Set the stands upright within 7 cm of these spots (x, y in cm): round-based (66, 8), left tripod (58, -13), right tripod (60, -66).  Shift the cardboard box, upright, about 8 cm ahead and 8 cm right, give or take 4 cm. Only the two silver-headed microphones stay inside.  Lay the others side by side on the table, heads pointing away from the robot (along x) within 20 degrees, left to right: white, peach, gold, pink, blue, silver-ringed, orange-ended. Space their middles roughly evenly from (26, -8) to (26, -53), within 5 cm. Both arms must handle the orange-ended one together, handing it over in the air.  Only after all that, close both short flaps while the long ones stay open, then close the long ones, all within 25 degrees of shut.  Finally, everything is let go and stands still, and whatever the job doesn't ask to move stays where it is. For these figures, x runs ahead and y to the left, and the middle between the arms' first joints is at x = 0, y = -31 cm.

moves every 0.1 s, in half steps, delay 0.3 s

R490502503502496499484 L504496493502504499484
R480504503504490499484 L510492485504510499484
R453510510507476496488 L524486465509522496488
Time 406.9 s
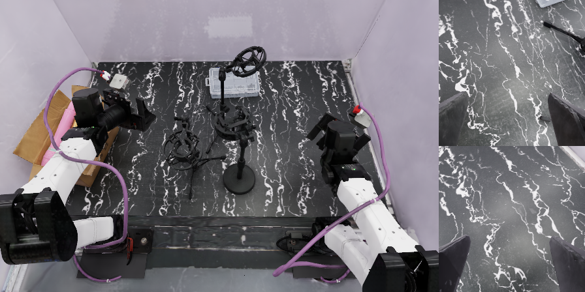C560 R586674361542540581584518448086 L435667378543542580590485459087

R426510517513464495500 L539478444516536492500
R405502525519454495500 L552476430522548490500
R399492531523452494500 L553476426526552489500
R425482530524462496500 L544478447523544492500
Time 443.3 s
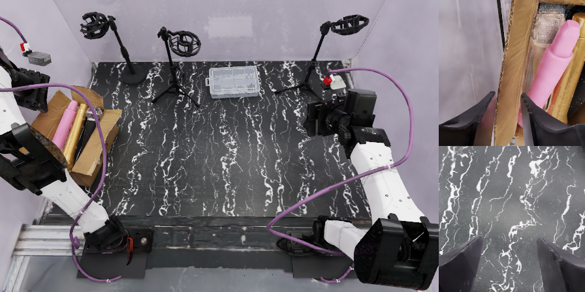C560 R570666369479559578597501526059 L360653370488590541597519486028

L498480486500512500500
L499478488500512500500
L499478488501510502500
L500480494502510499500
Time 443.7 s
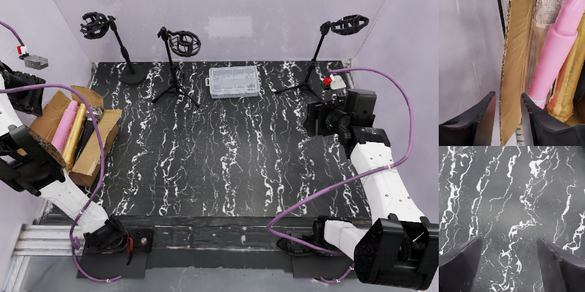C560 R570666369479559578597501526059 L359653366490592538597518482028

L501484498502508499500
L504484501504506499500
L506484507504506501500
L506484507504506499500
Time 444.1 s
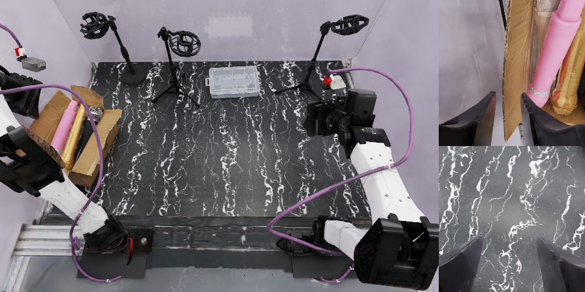C560 R570666369479559578597501526059 L358652364490592537596518479028

L506484507504506499500
L506486507504504499500
L503494505
L502500501
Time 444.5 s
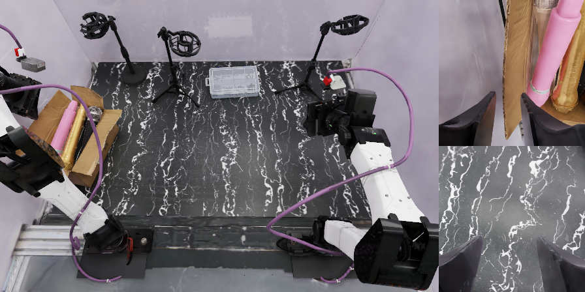C560 R570666369479559578597501526059 L358651364491592538596519478028

L502500501
hold
hold
hold
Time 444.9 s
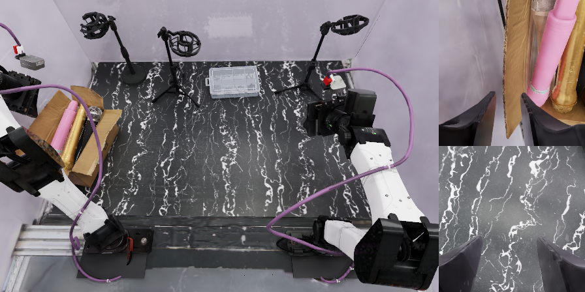C560 R570666369479559578597501526059 L359650364492592539596518477028

L497508503
L494516502
L488540501500498500500
L482564503500496500500
L489574499501496496494
L498560499505494497494
L510540499509496494495
L525526500508496492500
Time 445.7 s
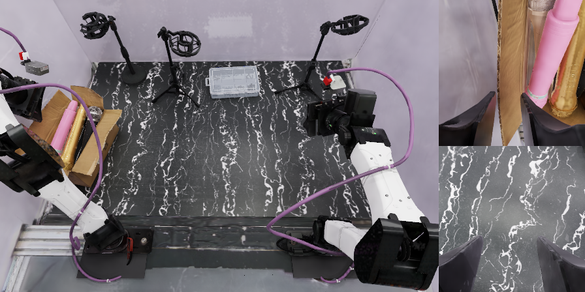C560 R570666369479559578597501526059 L358660364496594534596513477027

L521508501509496494500
L516500500509496496500
L512494499508496498477
L510492497506496500477
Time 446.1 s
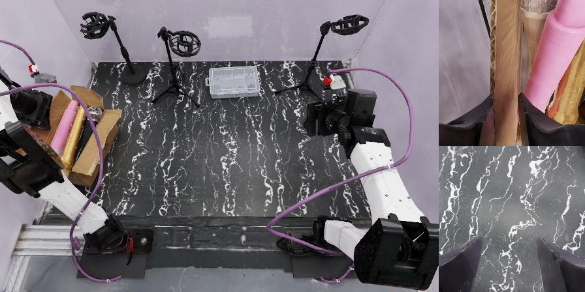C560 R570666369479559578597501526059 L360667363500594533597508477023

L509490496506496500486
L505490497505496503500
L505490497505496503500
L505490497
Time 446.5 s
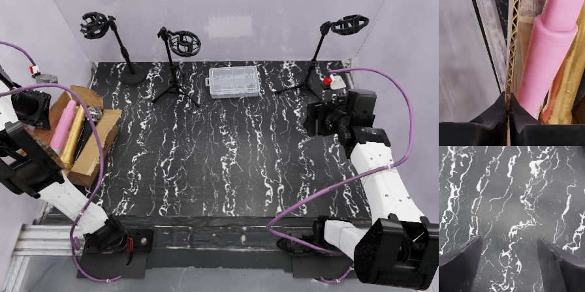C560 R570666369479559578597501526059 L361668364502594534597507478003

L503490497
L503492497
L504492499
L504492499
